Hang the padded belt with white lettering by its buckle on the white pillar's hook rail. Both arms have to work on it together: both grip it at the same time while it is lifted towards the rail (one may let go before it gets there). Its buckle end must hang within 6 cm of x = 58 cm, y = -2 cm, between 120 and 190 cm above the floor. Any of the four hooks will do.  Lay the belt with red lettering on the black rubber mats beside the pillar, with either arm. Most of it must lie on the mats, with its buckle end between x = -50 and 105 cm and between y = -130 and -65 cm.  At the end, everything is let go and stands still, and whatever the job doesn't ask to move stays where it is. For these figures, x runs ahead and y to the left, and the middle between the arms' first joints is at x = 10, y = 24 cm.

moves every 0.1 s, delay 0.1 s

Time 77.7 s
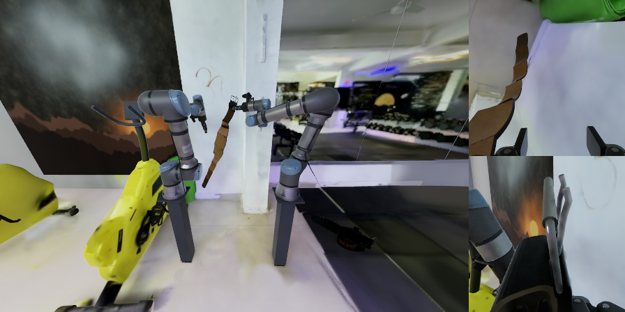C520 R498497539418503557557501582010 L430553565502591542462462584060

R556435455512500515491
R552443458511500514491
R542456466509500511491
R528471476506499507490
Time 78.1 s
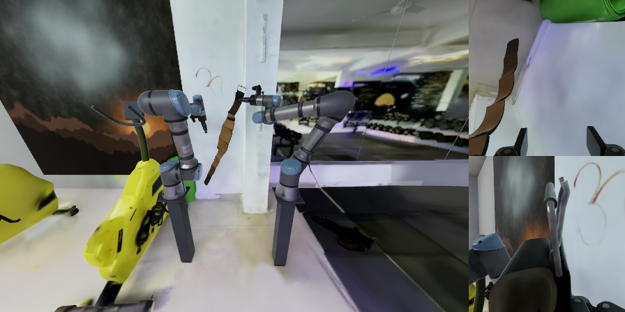C520 R509483530418490557557500582010 L430553565502591542462462584060

R517483486503500504490
R509492493
R505496496
R502499499
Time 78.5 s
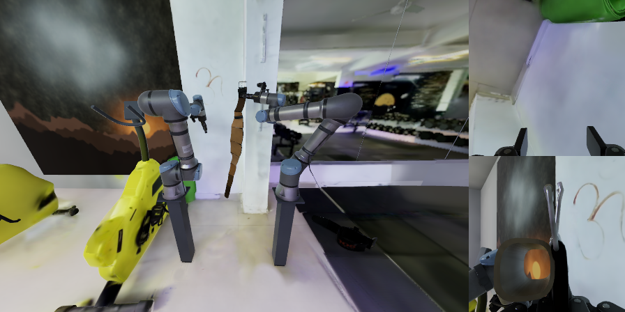C520 R514478525419484556557500582010 L430553565502591542462462584060

hold
hold
hold
hold
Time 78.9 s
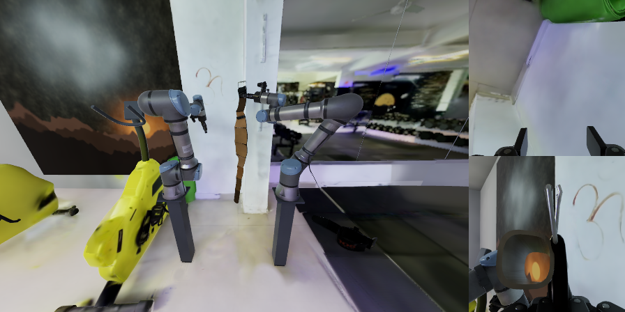C520 R514478525419484556557500582010 L430553565502591542462462584060

hold
R501497502
R503488507
R506475515499500498491
R512459525498500497491
R520444534496500496491
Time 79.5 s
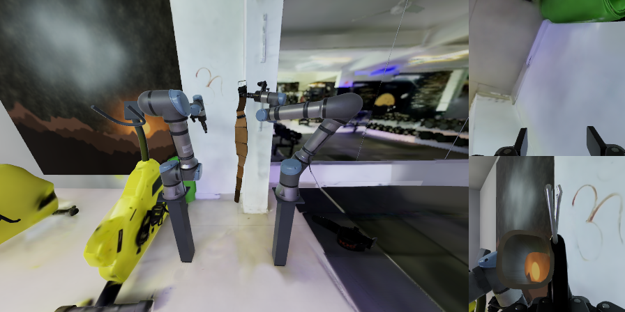C520 R515474527419485556557500582009 L430553565502591542462462584060

R531432540495500495491
R542422543493500495491
R554416542491501495491
R565412538490501496491
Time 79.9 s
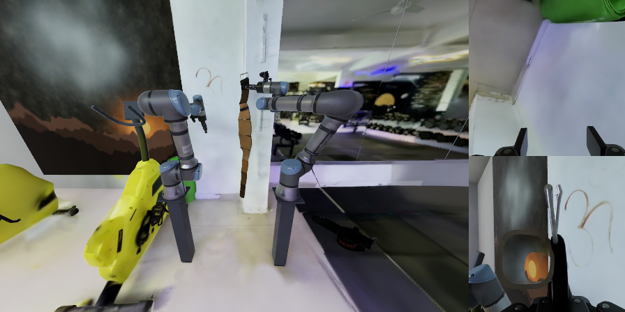C520 R523458537418491557557502582009 L430553565502591542462462584060

R573413530489501497491
R576416521489501498491
R575423511489501499491
R569432503490501500491
